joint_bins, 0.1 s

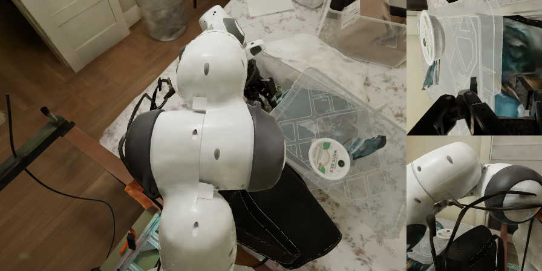R joints 36 27 -8 -97 -37 91 45, 557 110 304, -7 -78 -63, 5 63 -78, 51. Camera 84 53 965, 35 24 -91, 57 -82 0

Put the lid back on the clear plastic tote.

128 128 128 128 128 128 128 144
